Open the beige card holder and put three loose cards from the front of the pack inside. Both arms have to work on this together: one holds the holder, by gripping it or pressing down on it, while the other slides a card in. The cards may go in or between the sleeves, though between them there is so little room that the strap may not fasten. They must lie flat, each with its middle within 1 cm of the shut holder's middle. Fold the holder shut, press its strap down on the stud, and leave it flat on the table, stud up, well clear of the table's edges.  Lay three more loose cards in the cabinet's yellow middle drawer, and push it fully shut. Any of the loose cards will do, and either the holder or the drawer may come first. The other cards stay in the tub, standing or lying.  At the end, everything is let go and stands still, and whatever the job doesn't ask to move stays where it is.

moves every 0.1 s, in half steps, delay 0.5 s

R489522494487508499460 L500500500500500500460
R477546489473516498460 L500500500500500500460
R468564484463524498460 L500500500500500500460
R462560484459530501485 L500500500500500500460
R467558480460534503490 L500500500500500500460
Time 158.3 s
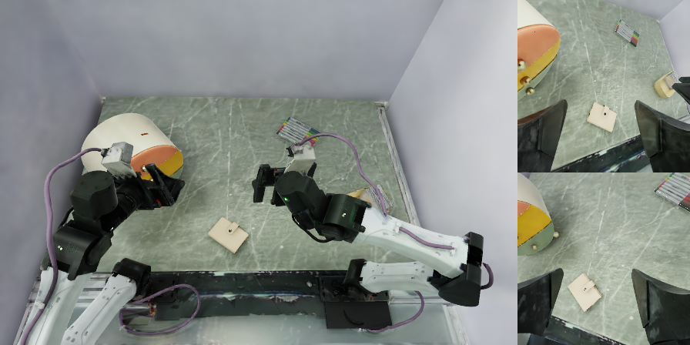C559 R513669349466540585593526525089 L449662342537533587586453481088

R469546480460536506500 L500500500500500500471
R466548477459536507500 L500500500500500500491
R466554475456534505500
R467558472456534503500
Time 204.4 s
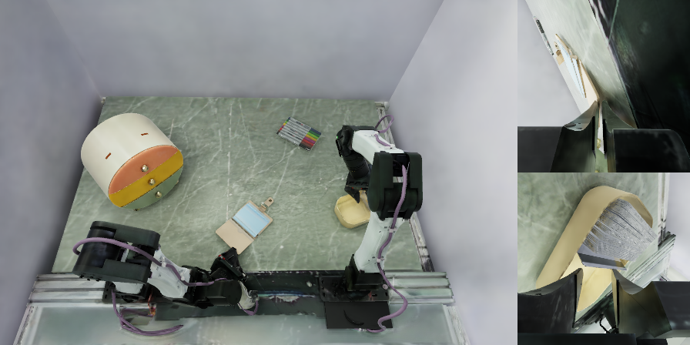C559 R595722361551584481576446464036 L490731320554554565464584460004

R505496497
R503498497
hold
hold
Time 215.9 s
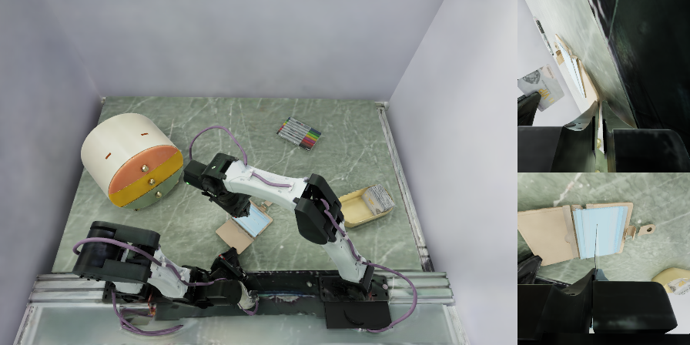C559 R496714344516597518562476575001 L491731320554554565463584461004

R503510497
hold
R503498503
R503498503
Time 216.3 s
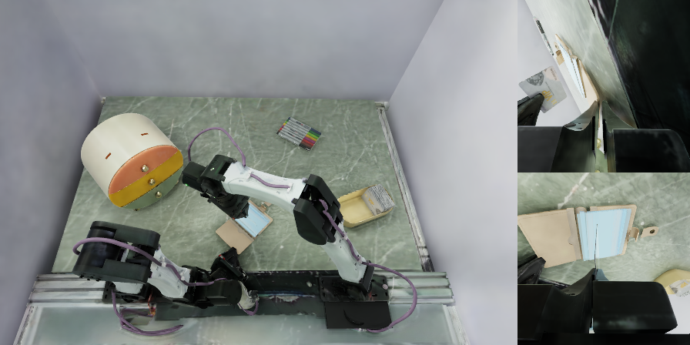C559 R495715343516597518562476575001 L491731320554554565463584461004

R503498503
R503498503
hold
hold
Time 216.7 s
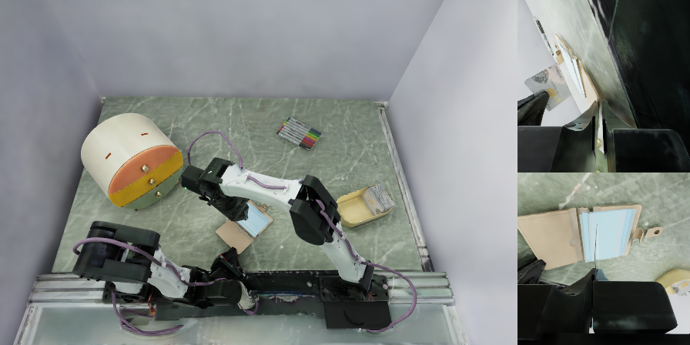C559 R495717343517597518562475575001 L491731320554554565463584461004

hold
hold
R499504496500502500500
R498508492500506500500
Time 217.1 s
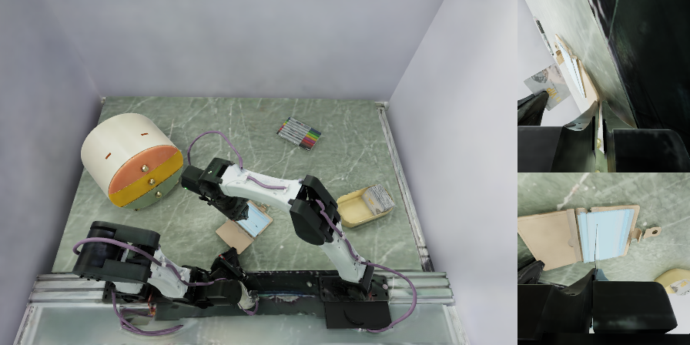C559 R496717343518597519562474575001 L491731320554554565463584461004

R497512488500508500500
R497514486500508500500
R496512491500506502500
R496508493
R495504497
R494500499
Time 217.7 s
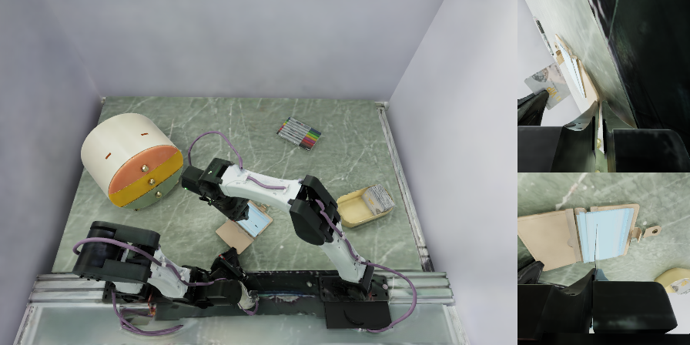C559 R496717343519597519562474574001 L491731320554554565463584461004

R494500499
R496500499
R496498499
R498498498
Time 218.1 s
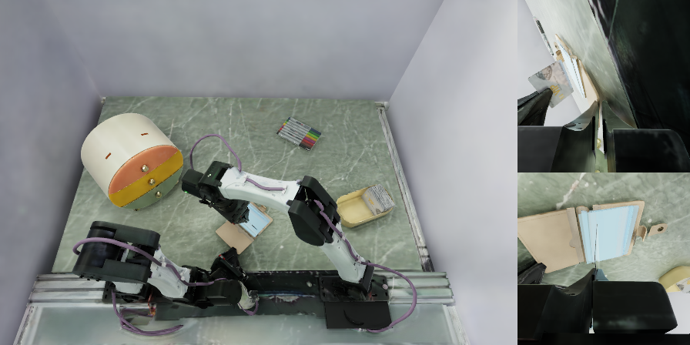C559 R496719341520596518564473572001 L491731320554554565463584461004

hold
hold
R496502499498500498500
R495506497
R496510499
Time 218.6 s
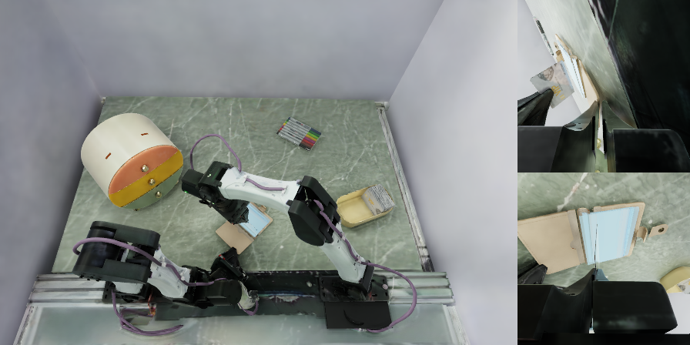C559 R496719341519596518565474572001 L491731320554554565463584461004

R492512500498500498500
R494512499498500498500
R494514499497500497500
R494510501
R494510501
R494510499
R494510501
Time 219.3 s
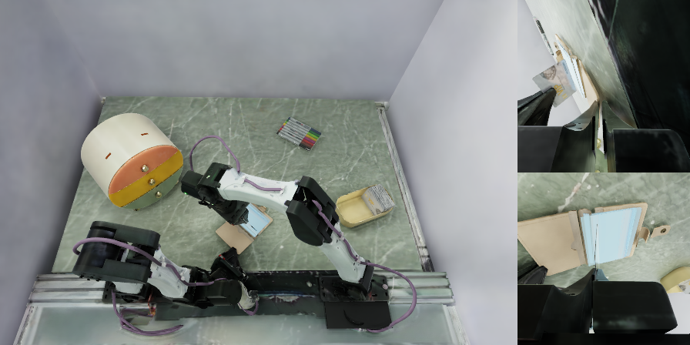C559 R496720341520596518564473572001 L491731320554554565464584461004

R494510501
R494510499
R494510499
R498508498
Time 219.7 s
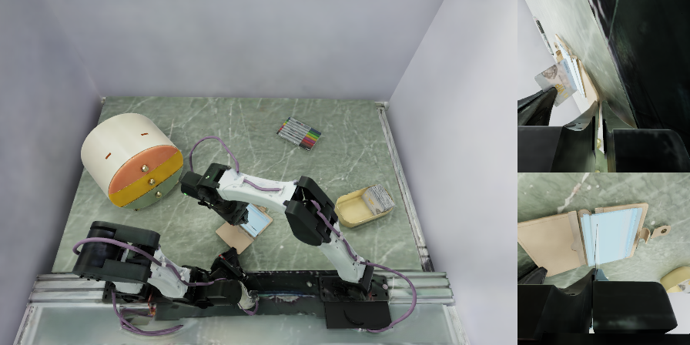C559 R496721341521596518564473572001 L491731320554554565464584461004

R498508498
R498508498
R498508498
R498508498
R496506499
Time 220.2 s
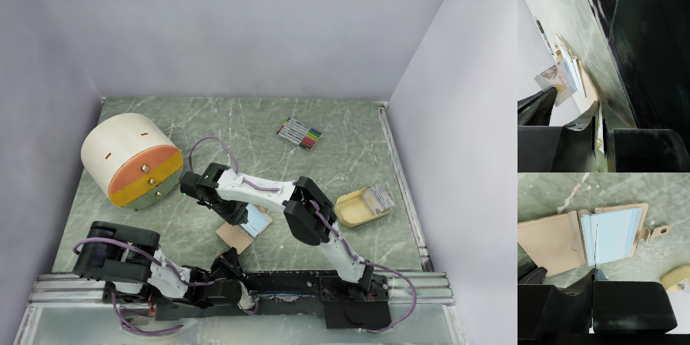C559 R496721341522596518564472572001 L491731320554554565464584461004

R496504501
R496504501
R496504501
R496504499
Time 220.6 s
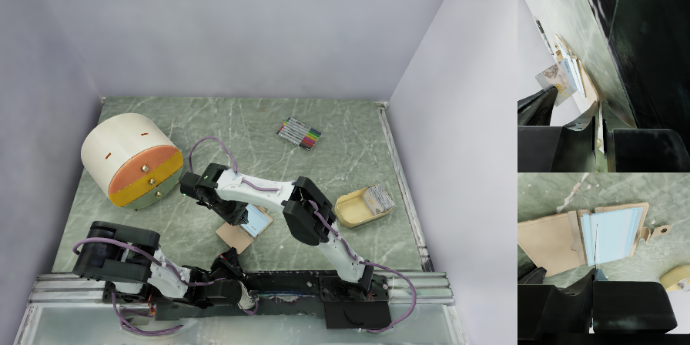C559 R496721341523596517563472572001 L491731320554554565464584461004

R496504501
R496504501
R496504501
R497504503
R499504506
R502504508
R504504509
R502504508
R501504506
R501504506
R501504506
R501504506
R501504506
R501504506
R501504506
R501504506
R501504506
R501504506
R501504506
R501504506
R504502509
R506502511
R506502511
R506502511
R504504509
R504504509
R504502509
R504502509
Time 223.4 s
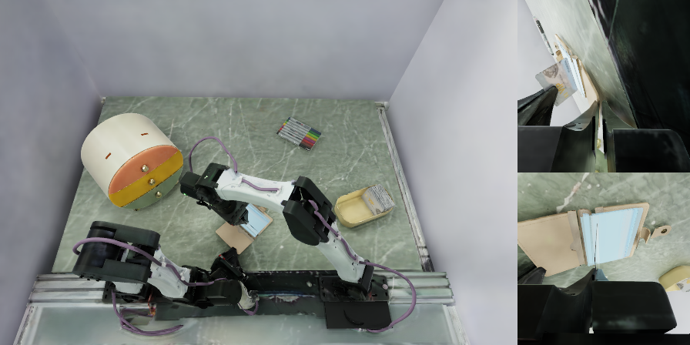C559 R496721341523596517563473573000 L491731320554554565464584461004

R504504509
R504504509
R504502509
R504502509
R504504509
R504504509
R504502509
R504504509502502502534
R504502509502502502534
R506500509502502500527
R509484502
R510480498
R509480496
R509480496
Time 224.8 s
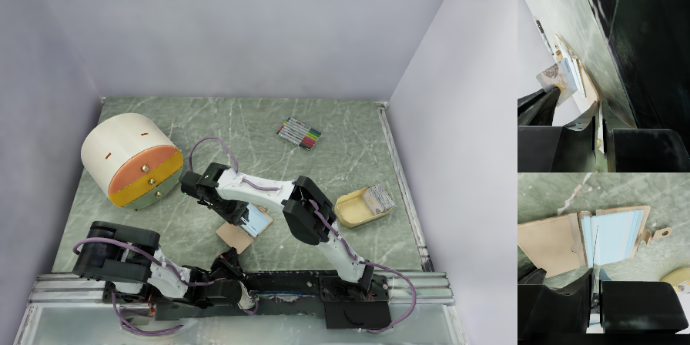C559 R496723342521596516564474573019 L491731320554554565464584461004

R502478491502496502500
R493476487506496507500
R487482486506496509500
R482490483506498509500
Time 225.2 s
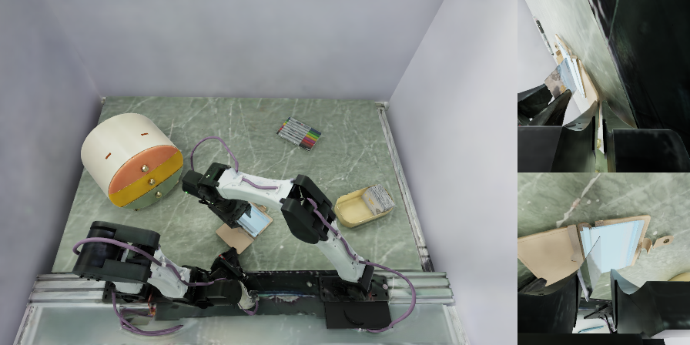C559 R495724343520597516565474572033 L491731320554554565464584461004

R478500482506498507500
R478510482506500507500
R480516484503502505500
R481522488503502505500
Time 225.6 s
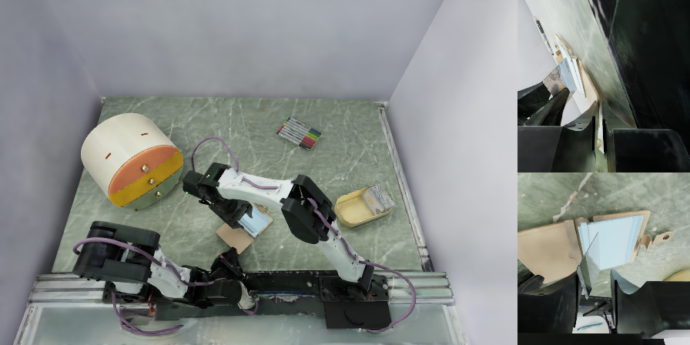C559 R497724342522596516564474572033 L491731320554554565464584461004

R481524490503502505500
R483530489
R485530489
R485532489
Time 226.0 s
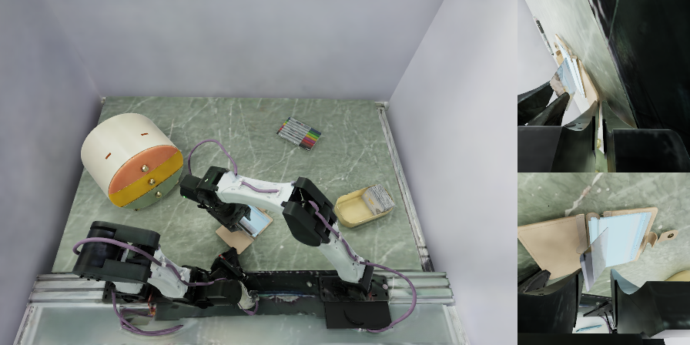C559 R495723340520597517563474573033 L491731320554554565464584461004

R486534491
R488536490
R488532492
R492530491
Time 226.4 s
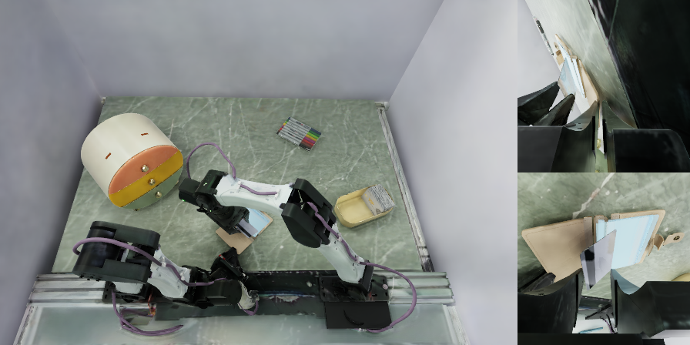C559 R494725339519597518563474573033 L491731320554554565464584461004

R492526493
R494524493
R494522493
R494522493
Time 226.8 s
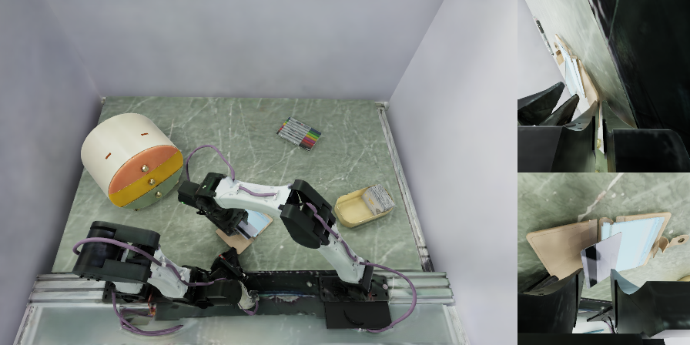C559 R493726338518597518563475573033 L491731320554554565464584461004

R496520493
R497514495
R498506498
hold
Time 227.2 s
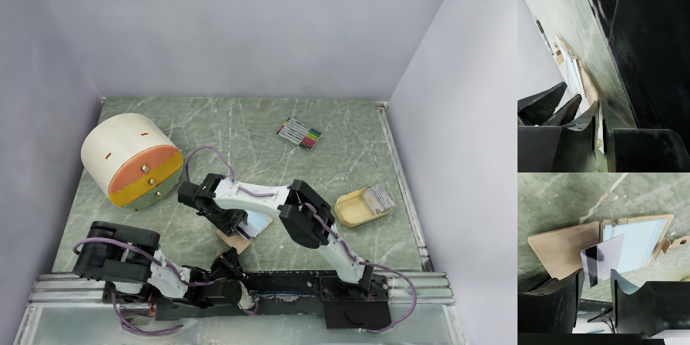C559 R492727338518597518563475573033 L491731320554554565464584461004

hold
hold
hold
R508498507
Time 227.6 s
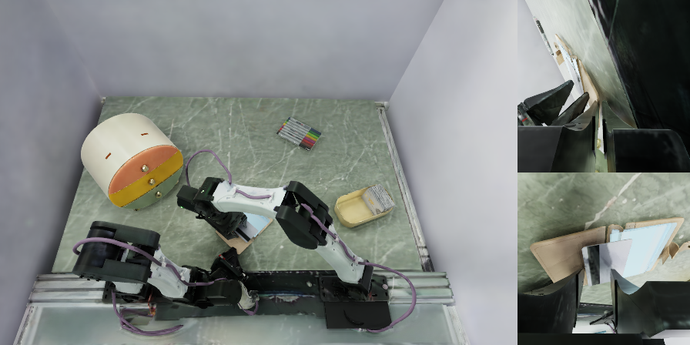C559 R492730337519597518564474573033 L491731320554554565464584461004

R515496513
R521496520
R522492526
R528490533
R533488540
R528488535
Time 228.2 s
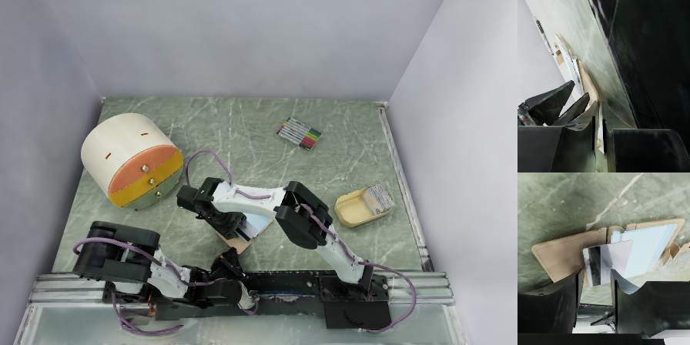C559 R492730337518597518564474572033 L491731320554554565464584461004

R526488533
R525488531504496499500
R528488533504496499500
R528488535
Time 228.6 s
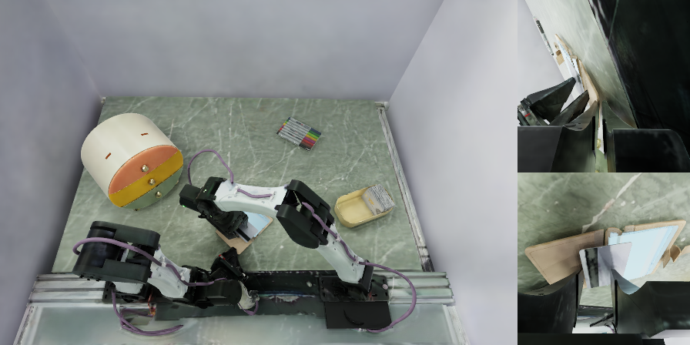C559 R493731338517597517564476573033 L491731320554554565464584461004

R531488538505496497500
R534488542505498497500
R534488544507498494500
R534488544507498494500
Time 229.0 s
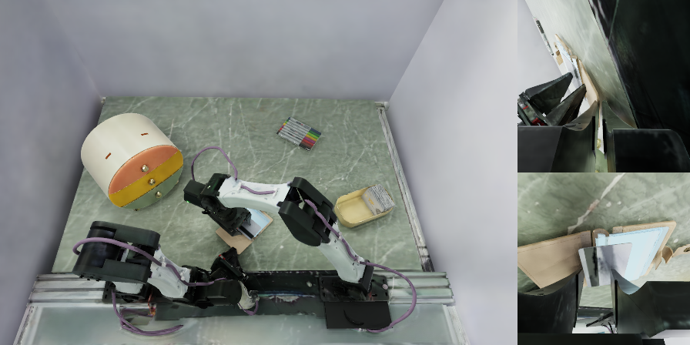C559 R495731340517597516564476573033 L491731320554554565464584460004

R534488544509498494500
R534488544509498492500
R534488544510498492500
R534488544510498492500
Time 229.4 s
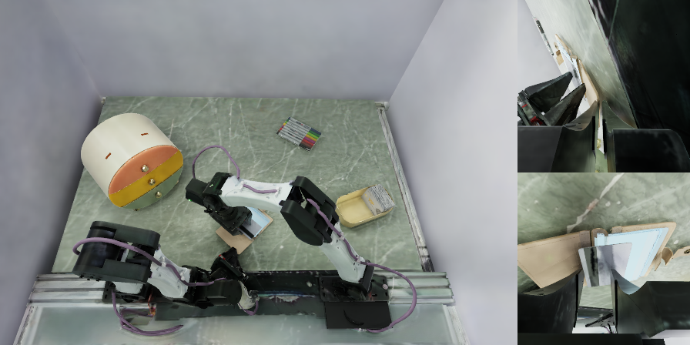C559 R495731340515598515564479573033 L491731320554554565464584461004

R532490544510498492500
R532490544510498492500
R532488544510498492500
R532488544510498492500
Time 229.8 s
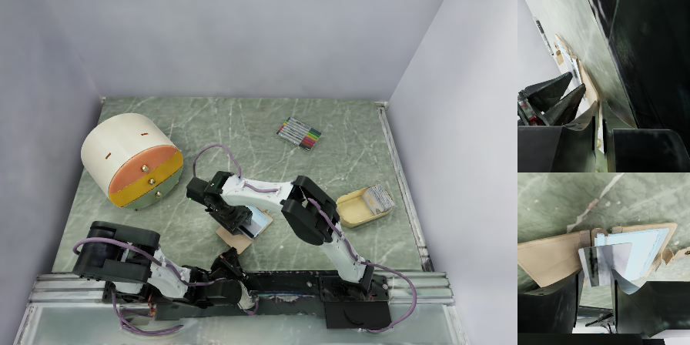C559 R495731340514598514565480574033 L491731320554554565464584460004

R532490544510498492500
R532488544510498492500
R532490544510498492500
R532490544510498492500
R500500500500500500500
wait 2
R503500503
R506496507505500495500
R506492511510500492500
R507490515510500492500
R513488522510500492500
R516488525509500492500
R518488527509498492500
R521488530509498492500
R524488534509498492500
R524488534509498492500
R524488534509498492500
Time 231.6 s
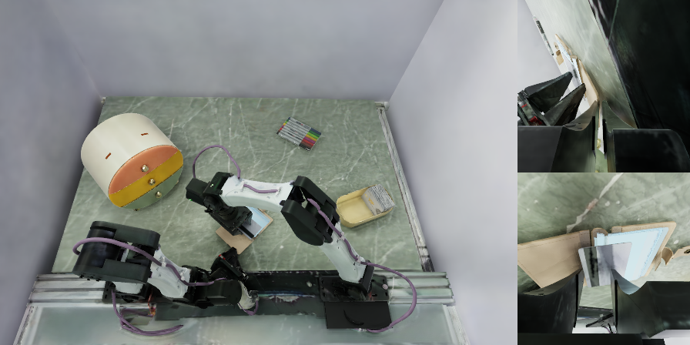C559 R495731340515598515565479573033 L491731320554554565464584460004

R524488534509498492500
R524488534509498492500
R523490532507498492500
R523490530507498492500
R523490530509498492500
R523490530509498492500
R523490530509498492500
R523490530509500492500
R523490530509500492500
R523490530509500492500
R523490530509500492500
R523490530509500492500
R515490523509500492500
R510492516509500492500
R506494511509500492500
R501496504509500492500
R501490504509500492500
R501488506509500494500
R504486509509500494500
R509488514507500494500
R512488518507500494500
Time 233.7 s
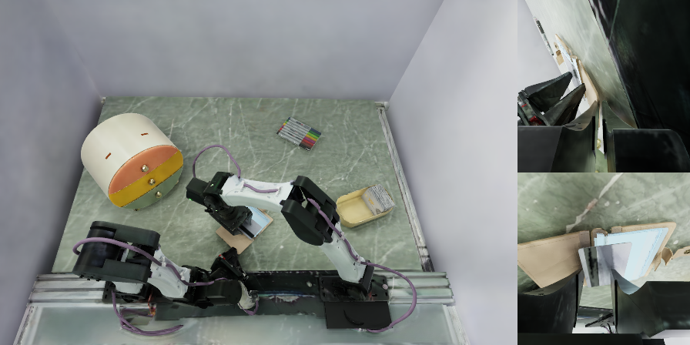C559 R495731340515598515565479573033 L491731320554554565464584460004

R515486521507500494500
R518486525507500494500
R522486528507500494500
R525486531507500494500
R528488537507498494500
R528488535509498494500
R528488535509498494500
R528488535511498494500
R528488535511498494500
R528486535511498494500
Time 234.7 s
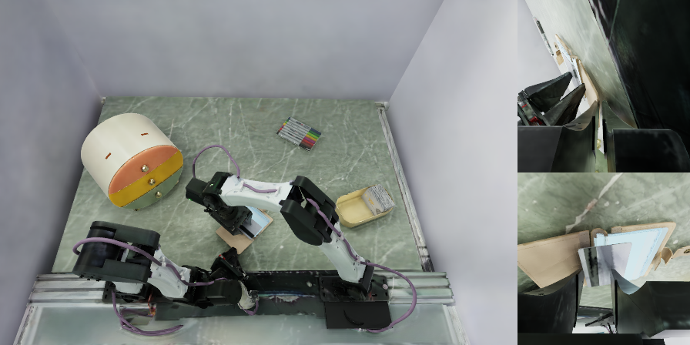C559 R495731340516598514565479573033 L491731320554554565464584460004

R528488535511498494500
R528488535511500494500
R528488535511500494500
R528488535511498494500
R528488535511498494500
R528486535511498494500
R528488535511498494500
R528488535511498494500
R500500500500500500500
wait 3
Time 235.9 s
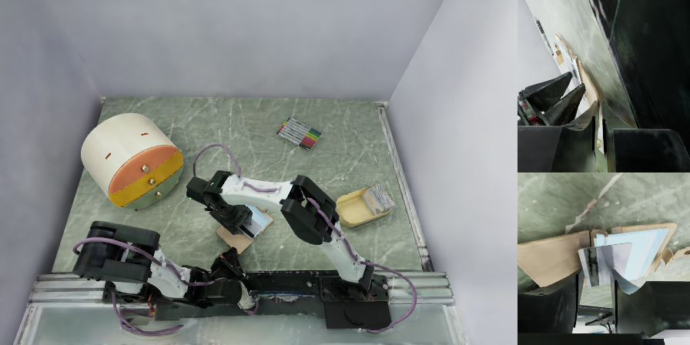C559 R495731340515598513565480574033 L491731320554554565464584460004

R501496504
R501494504
R499492504502500502500
R499488504
R499488504
R499488504
R499488504
R499488504
R499488504
R499490504
R499490504
R499490504
R499490504
R499490504
R498490502
R498492502
R496494499
R487498488497498507500
R484500483495498507500
R484502485495498507500
R486504485495500505500
R489508486495500505500
R489508488495500505500
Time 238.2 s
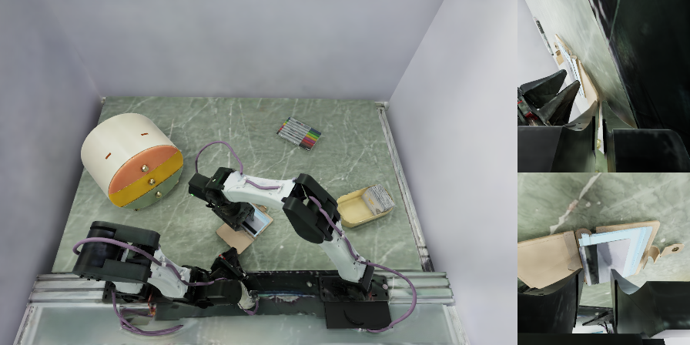C559 R497729343517597516565477573033 L491731320554554565464584460004

R492508490
R496506493
R499506496
R503504497
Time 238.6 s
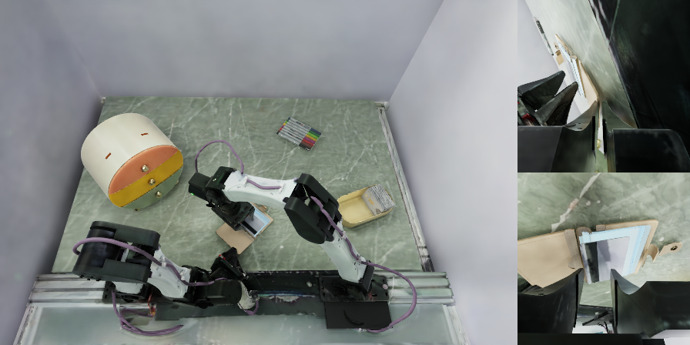C559 R497728342516597516565478573033 L491731320554554565464584460004

R504504499
R506504499
R506504499
R506502499
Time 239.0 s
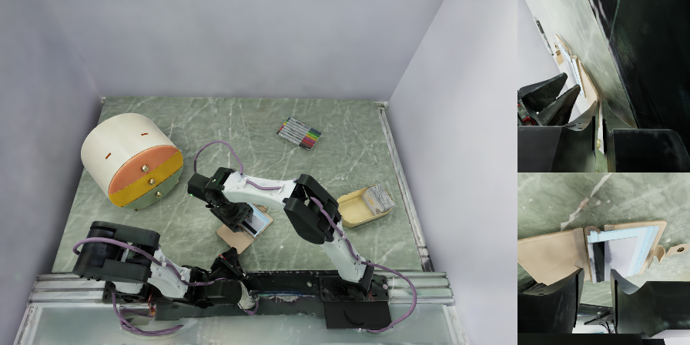C559 R496729341514598514565480573033 L491731320554554565464584460004

hold
hold
hold
R505498505503500495500
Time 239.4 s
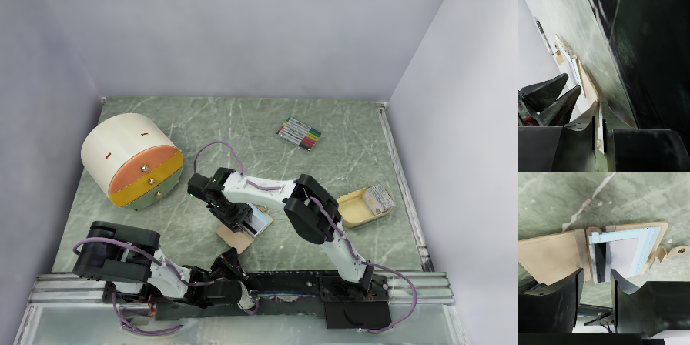C559 R496729341514598513565481573033 L491731320554554565464584460004

R508498510507500494500
R512498516509498492500
R513498522512498491500
R515498523510498492500
R515498523509498492500
R518500525507498494500
R520500524505498495500
